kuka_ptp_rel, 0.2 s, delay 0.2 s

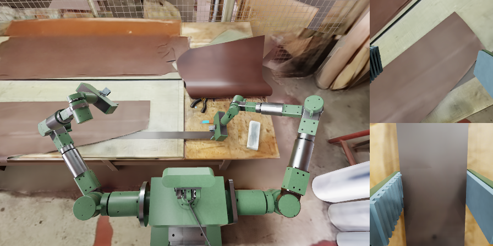R joints 19 69 -30 -95 114 54 -27, 424 -167 3, 0 24 -97, 100 -1 0, 48. L joints -18 56 -42 -110 -88 123 -31, 458 365 332, 56 -3 -83, -53 -78 -33, 86. Camera -118 14 1136, 48 -1 -88, -1 -100 0

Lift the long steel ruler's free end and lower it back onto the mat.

R: PTP_REL {A1 2.45, A2 0.09, A3 1.04, A4 0.03, A5 1.67, A6 2.62, A7 0.08}
R: GRIP(29.8)
